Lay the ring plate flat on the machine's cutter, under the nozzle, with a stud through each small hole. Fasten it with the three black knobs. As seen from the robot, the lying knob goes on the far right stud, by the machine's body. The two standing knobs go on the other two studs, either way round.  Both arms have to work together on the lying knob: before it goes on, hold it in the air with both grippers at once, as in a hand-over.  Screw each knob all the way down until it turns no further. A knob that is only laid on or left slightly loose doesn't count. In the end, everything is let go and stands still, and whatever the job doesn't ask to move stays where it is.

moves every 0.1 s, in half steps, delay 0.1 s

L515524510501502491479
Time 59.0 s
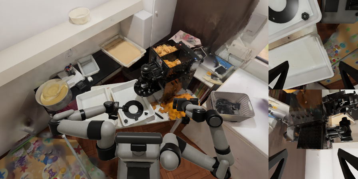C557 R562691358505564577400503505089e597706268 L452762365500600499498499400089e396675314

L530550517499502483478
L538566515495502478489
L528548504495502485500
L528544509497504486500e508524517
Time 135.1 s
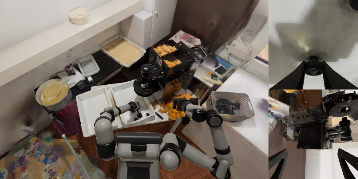C557 R562691358505564577400503505089e597706268 L487827405488597523412501452030e446719343

L500500500500500500494
L500500500500500500504
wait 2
L500472500
L500444500
L497416505
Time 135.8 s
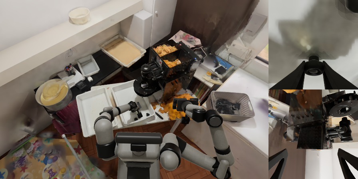C557 R562691358505564577400503505089e597706268 L489822405490597523412502453030e443716344

L487408508502500501500
L483400501502504501500
L486394496
L484394485500504500500
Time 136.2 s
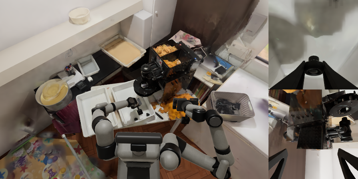C557 R562691358505564577400503505089e597706268 L488802405491597524410502456030e432705344

L482396476500506500500
L476398467502508501500
L475400465502506501500
L478398464500506500500
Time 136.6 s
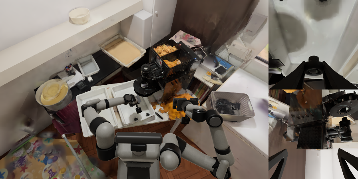C557 R562691358505564577400503505089e597706268 L487780398494597525408504462030e421691342

L479398467500506500500
L482402469502506501500
L488406471499506502500
L504422486500508500500
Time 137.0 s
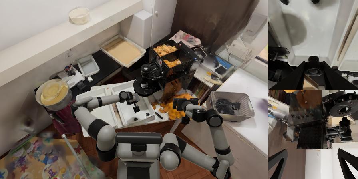C557 R562691358505564577400503505089e597706268 L484761392495597525406504466030e415679338

L520436506501510498500
L537458524500512500500
L551474536498514499500
L538488525498508499500
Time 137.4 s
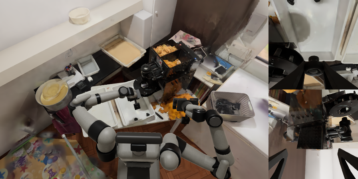C557 R562691358505564577400503505089e597706268 L490750397498596527403505474030e416674338

L540494524498508499500
L548498532498510499500
L550496537499508497500
L552498530497510498500
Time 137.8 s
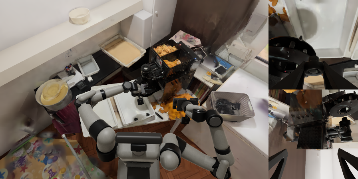C557 R562691358505564577400503505089e597706268 L499747404501596528402506480030e423677344

L545504527496508499500
L540504526498506499500
L534504518498506499500
L527508513
